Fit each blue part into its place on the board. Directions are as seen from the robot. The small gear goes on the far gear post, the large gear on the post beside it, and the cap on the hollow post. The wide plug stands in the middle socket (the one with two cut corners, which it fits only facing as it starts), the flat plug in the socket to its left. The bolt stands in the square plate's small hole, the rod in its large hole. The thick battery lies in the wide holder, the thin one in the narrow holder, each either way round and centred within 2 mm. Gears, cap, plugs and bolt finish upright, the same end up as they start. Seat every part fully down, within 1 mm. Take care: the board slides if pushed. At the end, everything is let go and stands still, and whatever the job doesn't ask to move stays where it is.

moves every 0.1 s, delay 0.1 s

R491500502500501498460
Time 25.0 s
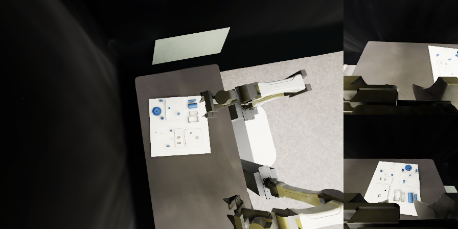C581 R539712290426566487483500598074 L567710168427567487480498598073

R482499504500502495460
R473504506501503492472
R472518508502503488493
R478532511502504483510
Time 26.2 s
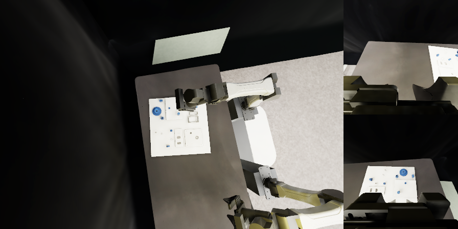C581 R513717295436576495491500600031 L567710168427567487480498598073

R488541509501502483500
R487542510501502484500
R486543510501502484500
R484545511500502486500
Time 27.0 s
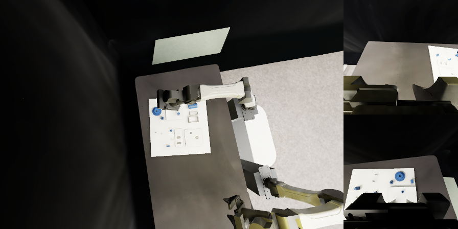C581 R496734299447585498496499600031 L567710168427567487480498598073

R490544506500500494500
R492539505500499496500
R493536504500499497500
R498536504500499495500
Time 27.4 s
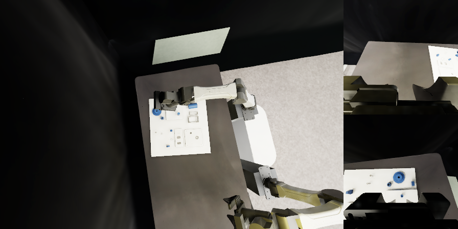C581 R492738299446584499496499600031 L567710168427567487480498598073

R505542504500499491500
R510545505500499488500
R512545505500499488500
R515544505500499487500
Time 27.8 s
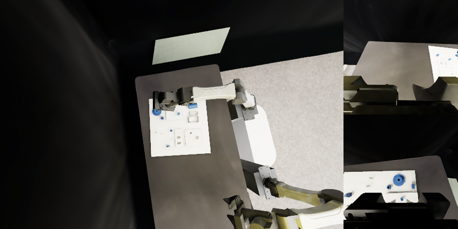C581 R491740299446584499496499600031 L567710168427567487480498598073

R516542504500499487500
R517542504500499487500
R519543504500499486500
R519543504500499486500
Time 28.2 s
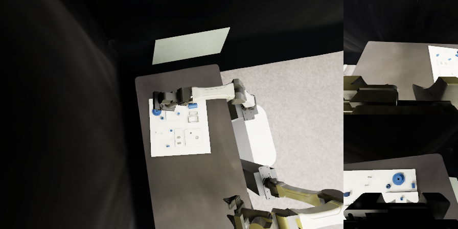C581 R492742300448585499496499600031 L567710168427567487480498598073

R517540503500499487500
R516538503500499488500
R516537503500499488500
R516537503500499488500
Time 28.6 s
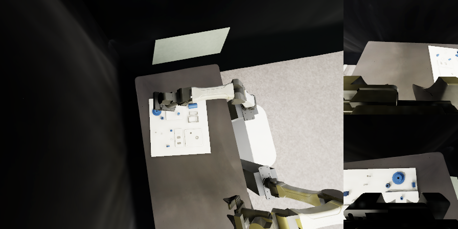C581 R492743300448586499496499600031 L567710168427567487480498598073

R515536503500499488500
R514532503500499489500
R511522503499500492500
R508508501499500496500
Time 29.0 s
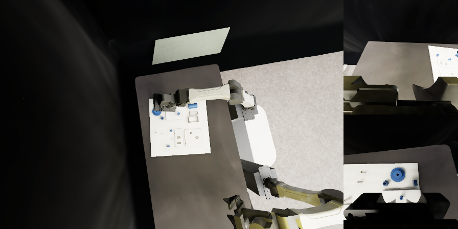C581 R495751300456590499496499600031 L567710168427567487480498598073

R503497500
R499494499
R499494499
R499494499
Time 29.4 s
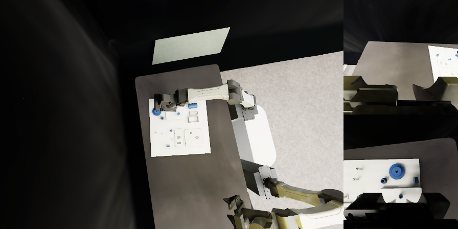C581 R497753301459591498496500600031 L567710168427567487480498598073

R499494499
R499494499
R499494499
R499494499
R499495499
R499495500
R499495499
R499495499
R499495500
R499495499
R499495499
R499495500
R499496500
R499497500
hold
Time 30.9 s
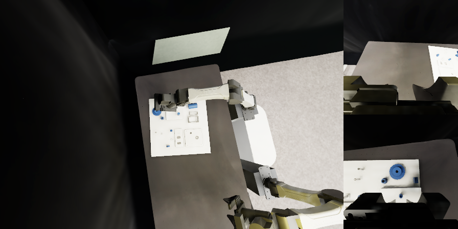C581 R497752301458591498496500600031 L567710168427567487480498598073

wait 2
R494500500500500502500
R488500499500500505500
R484502499500500506500
R481503499500500508500
R484507500500500506500
R489512500500500503500
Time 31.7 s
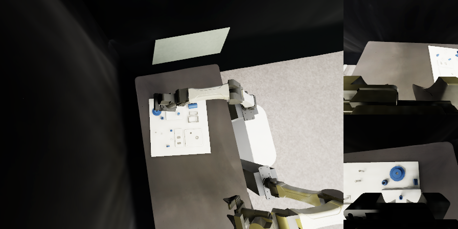C581 R494752301455589498496500600031 L567710168427567487480498598073

R493513500
R497516500500500499500
R499519500500500498500
R500521500500500497500
R502524500500500496500
R503526500500500495500
R503526500500500494500
R503525500500500495500
R503525500500500495500
R503525500500500495500
R503525500500500495500
R503525500500500495500
R503525500500500495500
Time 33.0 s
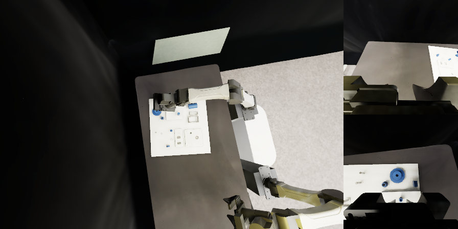C581 R494752301454589498496500600031 L567710168427567487480498598073

R502522500500500495500
R501515499
R498504499
R497496500
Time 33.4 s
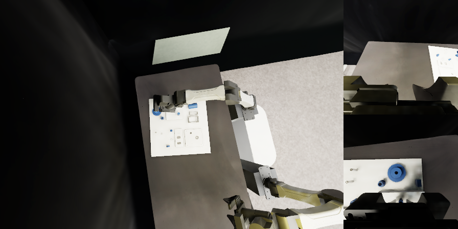C581 R495759301459591498496500600031 L567710168427567487480498598073

R497494500
R497494500
R497494499
R497494500
R497494500
R497494500
R497494499
R497494500
R497495500
R497495500
R498495499
R498496500
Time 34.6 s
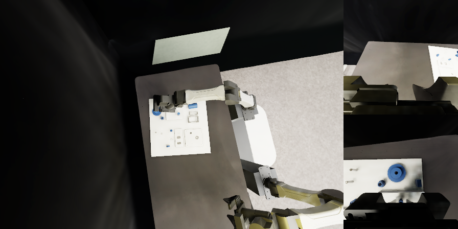C581 R495759301459591498496500600031 L567710168427567487480498598073

R499497500
R499497500
R499497500
R499497500
R499498500500500501469
R500500500500500500469
R501500500500500500482
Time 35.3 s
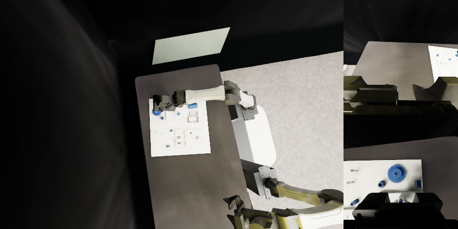C581 R494758301458591498496500600014 L567710168427567487480498598073

R501500500500500500491
R501500500500500500491
R501500500500500500491
R500496500
R498492500500500501491
R498486500
R497481500500500502491
R497471500500500504491
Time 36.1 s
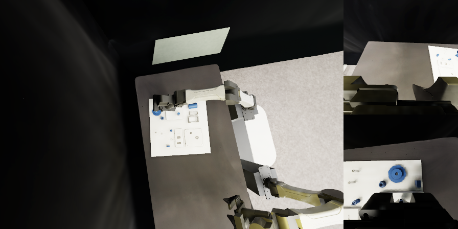C581 R494756300458591498495500600010 L567710168427567487480498598073

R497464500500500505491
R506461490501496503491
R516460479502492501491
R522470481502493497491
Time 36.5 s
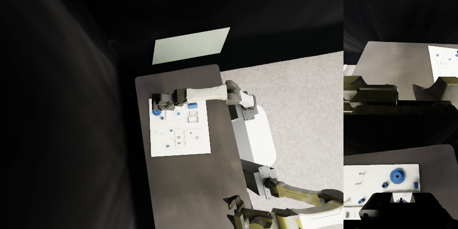C581 R493750300454589498495500600008 L567710168427567487480498598073

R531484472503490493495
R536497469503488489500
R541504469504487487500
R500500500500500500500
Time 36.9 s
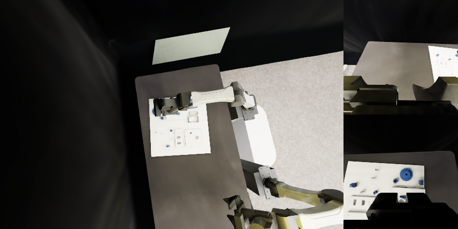C581 R497743291455589494486499599000 L567710168427567487480498598073

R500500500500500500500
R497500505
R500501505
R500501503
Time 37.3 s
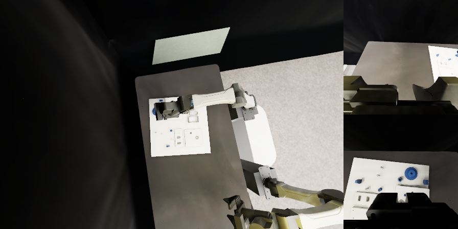C581 R498743288456589493483499598000 L567710168427567487480498598073

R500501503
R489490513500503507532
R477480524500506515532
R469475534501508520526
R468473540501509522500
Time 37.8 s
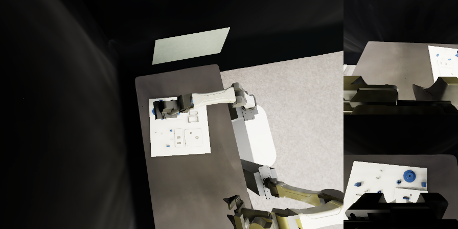C581 R493740291447585493486499599034 L567710168427567487480498598073

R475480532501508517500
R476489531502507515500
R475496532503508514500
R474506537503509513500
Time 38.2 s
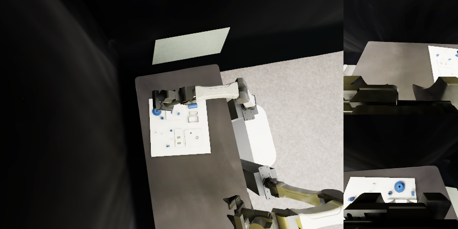C581 R484733300432574496493499600033 L567710168427567487480498598073

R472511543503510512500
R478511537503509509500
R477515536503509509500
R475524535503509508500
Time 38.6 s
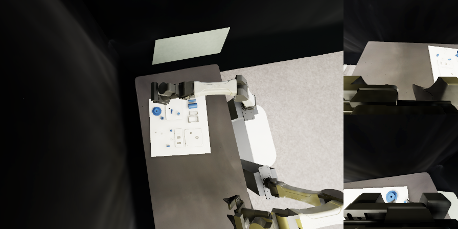C581 R476730310422563501500498600033 L567710168427567487480498598073

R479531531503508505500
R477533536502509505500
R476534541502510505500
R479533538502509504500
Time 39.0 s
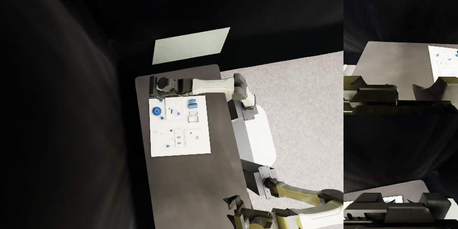C581 R468729317415552506505497600033 L567710168427567487480498598073

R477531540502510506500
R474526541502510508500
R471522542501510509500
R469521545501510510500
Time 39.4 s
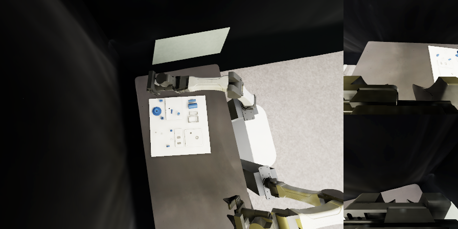C581 R461733327411544511511497599033 L567710168427567487480498598073

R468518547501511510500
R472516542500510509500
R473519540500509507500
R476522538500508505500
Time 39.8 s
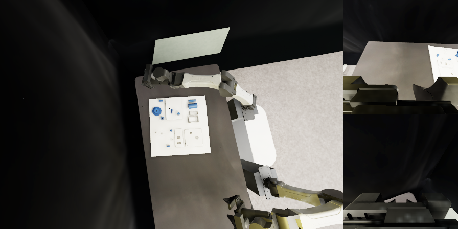C581 R453732338408534517518498598033 L567710168427567487480498598073

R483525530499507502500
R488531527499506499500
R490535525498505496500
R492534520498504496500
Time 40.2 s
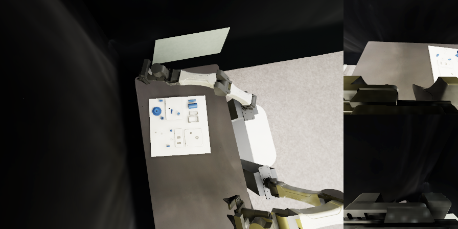C581 R445731346406526521522499598033 L567710168427567487480498598073

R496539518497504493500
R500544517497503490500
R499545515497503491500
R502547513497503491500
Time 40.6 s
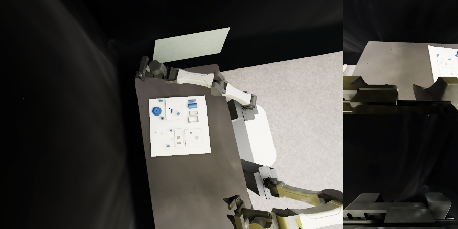C581 R442729350405522523523499597033 L567710168427567487480498598073

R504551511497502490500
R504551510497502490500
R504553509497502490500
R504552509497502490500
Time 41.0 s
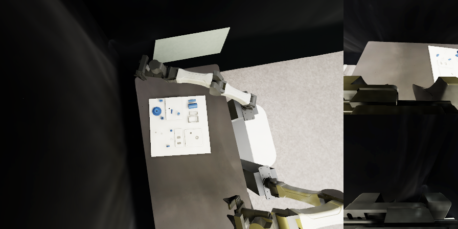C581 R442732352406524524524499597033 L567710168427567487480498598073

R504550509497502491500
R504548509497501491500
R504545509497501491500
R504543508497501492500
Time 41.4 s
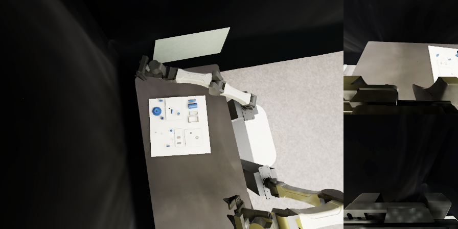C581 R442735353406525524524499597033 L567710168427567487480498598073

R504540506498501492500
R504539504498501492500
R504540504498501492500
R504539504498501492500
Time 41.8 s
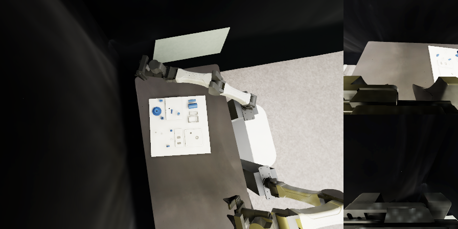C581 R442735353406525524525499597033 L567710168427567487480498598073

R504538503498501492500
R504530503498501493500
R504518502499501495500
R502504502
